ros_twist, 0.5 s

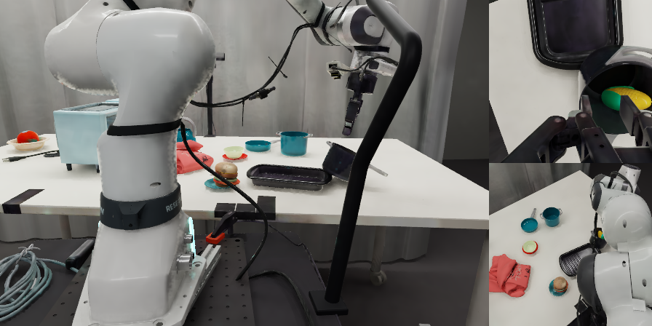R 430 -497 163, -2 22 -97, 89 -44 -12, 34. Camera -485 -121 338, 96 -8 -28, -8 -100 0

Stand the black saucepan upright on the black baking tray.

twist: {linear: {x: -0.039, y: -0.024, z: -0.002}, angular: {x: 0.10, y: 0.01, z: -0.07}}
gripper: {position: 0.035}
